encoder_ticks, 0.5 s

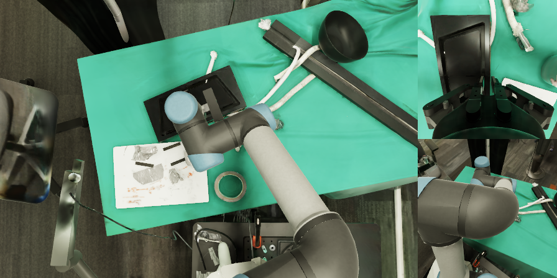R joints -153 -71 110 -128 -97 94, 431 337 57, 4 -12 -99, -92 -40 1, 18. Camera 260 294 1218, 10 1 -99, 4 -100 -1
309,1241,3301,593,943,3115,18

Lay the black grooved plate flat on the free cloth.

302,1254,3319,560,951,3108,18
